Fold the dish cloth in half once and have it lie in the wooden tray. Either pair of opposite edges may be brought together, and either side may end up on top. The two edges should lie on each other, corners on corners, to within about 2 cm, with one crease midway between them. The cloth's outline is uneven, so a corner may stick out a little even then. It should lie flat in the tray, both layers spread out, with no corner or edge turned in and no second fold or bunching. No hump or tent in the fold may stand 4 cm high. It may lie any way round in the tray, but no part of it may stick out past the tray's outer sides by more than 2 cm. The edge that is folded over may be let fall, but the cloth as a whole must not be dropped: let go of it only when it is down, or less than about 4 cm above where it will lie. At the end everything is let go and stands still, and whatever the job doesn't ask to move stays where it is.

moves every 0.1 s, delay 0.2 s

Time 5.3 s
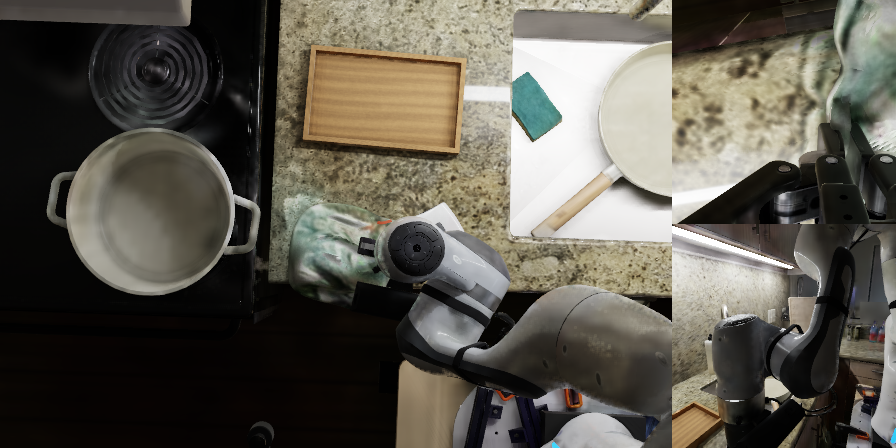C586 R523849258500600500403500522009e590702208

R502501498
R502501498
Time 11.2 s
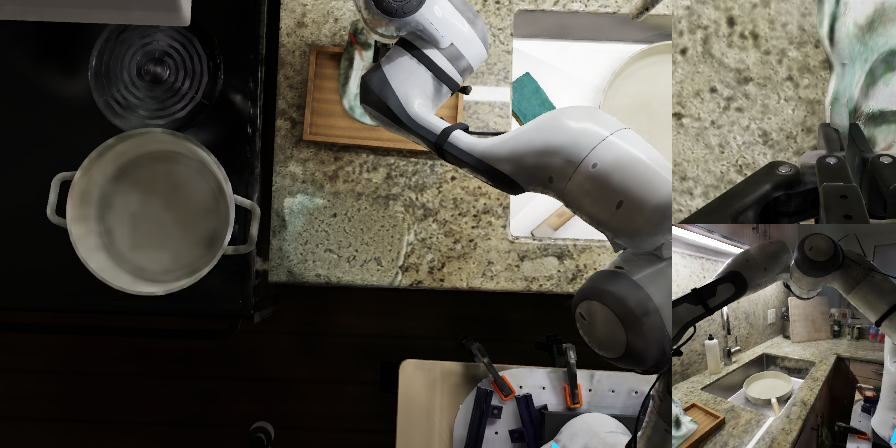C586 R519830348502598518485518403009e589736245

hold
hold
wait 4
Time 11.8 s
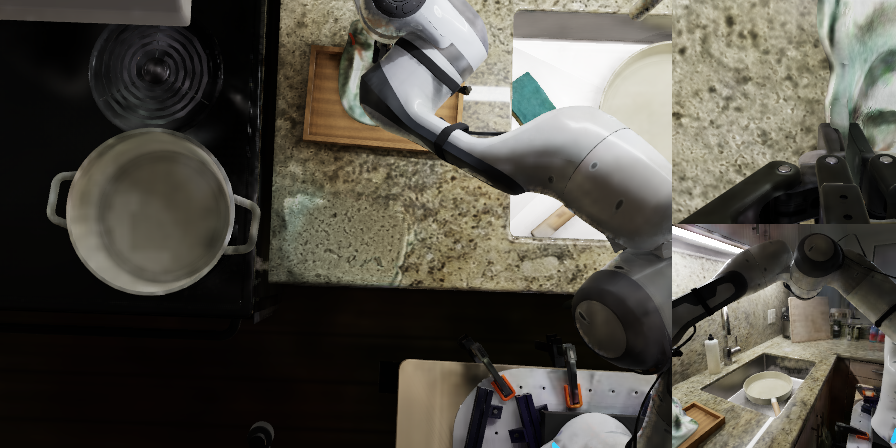C586 R518830348502598517485517403009e589736245

hold
hold
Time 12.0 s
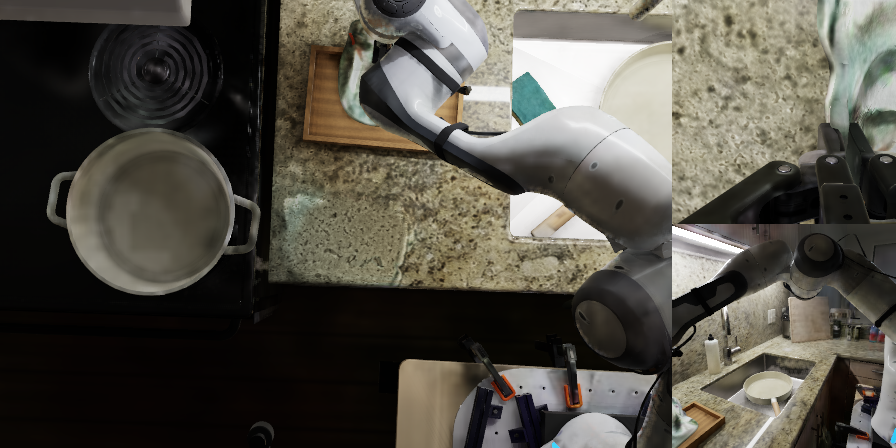C586 R518830348502599517484517403009e589736245

R501497494
R500495489
R499493475502500500491
R499490463504500500491
R498491451505501500491
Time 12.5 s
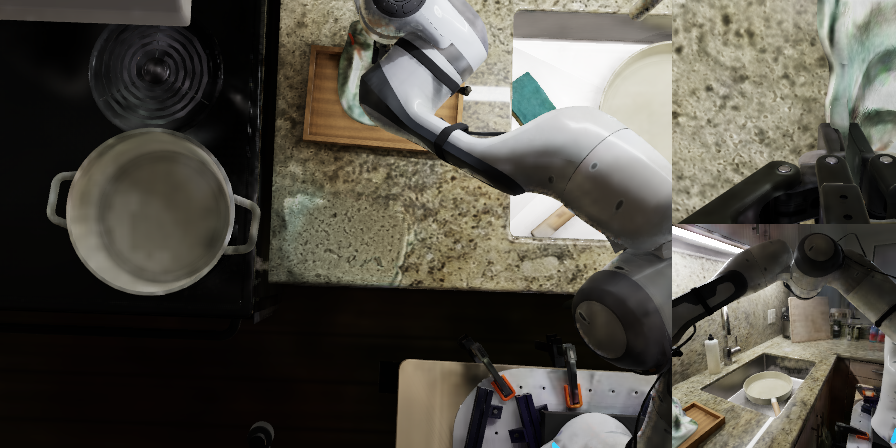C586 R518830347502599517485517403009e589735244

R501493443506502499491
R503500439507502499491
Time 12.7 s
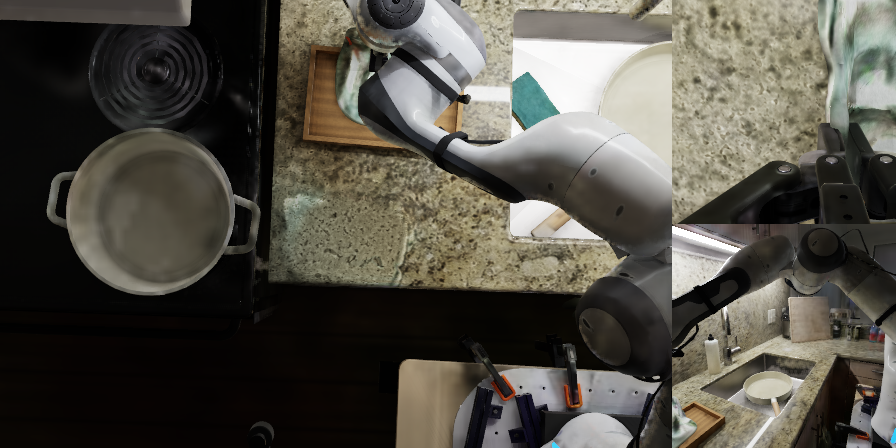C586 R516829342501598519486519403009e589731241

R505506439508501499491
R508515443510501498491
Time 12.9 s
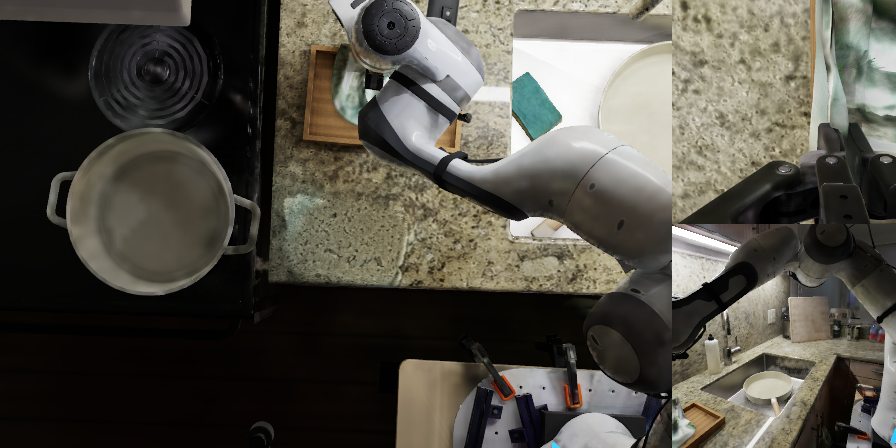C586 R514828335501598520485520403009e590725238

R509522447510501498491
R508525455510501498491
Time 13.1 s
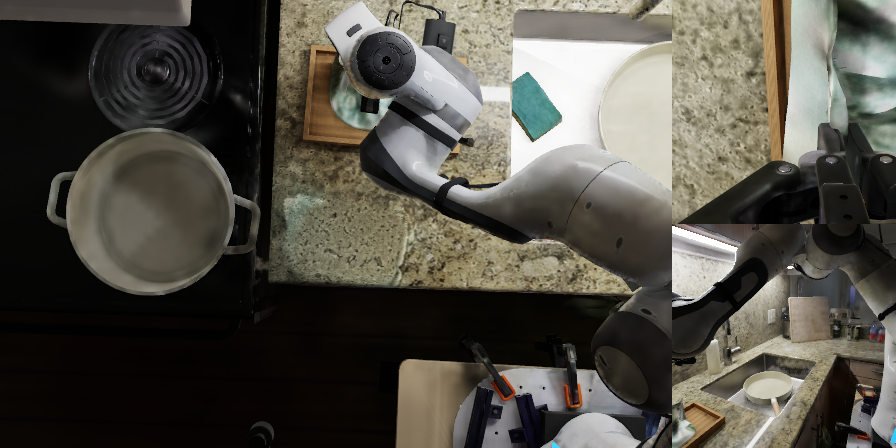C586 R514830327501597523485523404009e590721234

R506526461509501499491
R504519472508500500491
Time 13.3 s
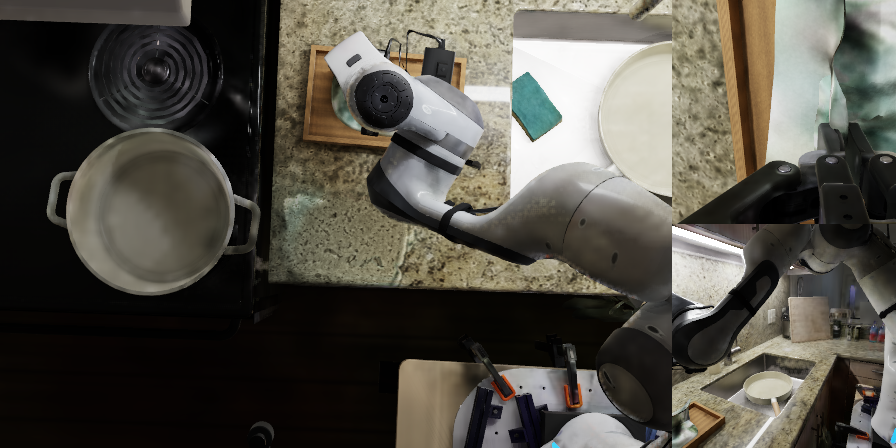C586 R515834320503596527485527405009e590718231

R502513480506500500491
R501505488505500501491
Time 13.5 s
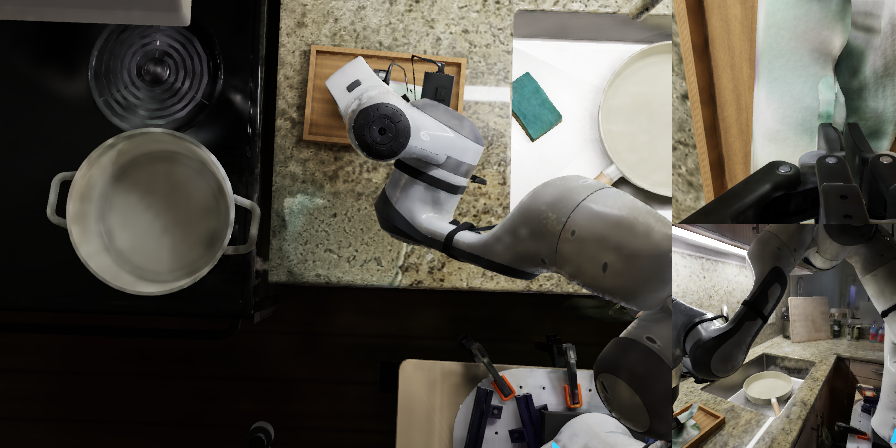C586 R515839316504595530485530406009e589717230

R500499493504500501491
R499497495503500501491
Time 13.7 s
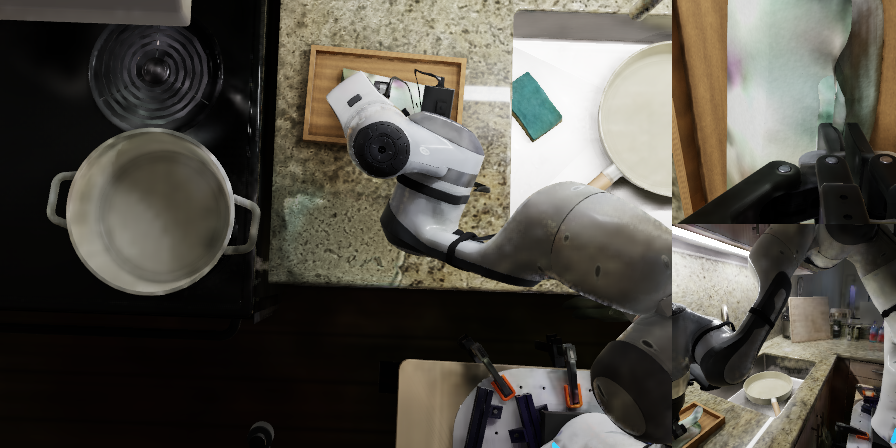C586 R516841314504595531485531406009e588716229

R499496495503500501491
R498497495503500501491
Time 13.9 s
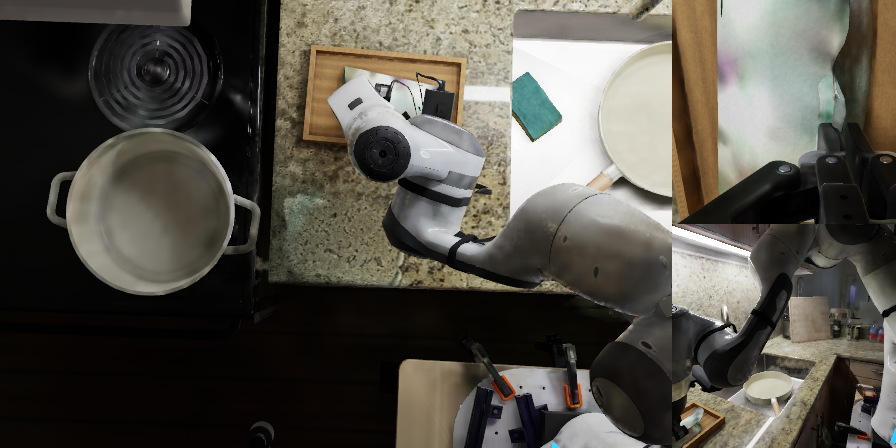C586 R516841314504595531484532406009e588716229

R498497495503499501491
R498498495
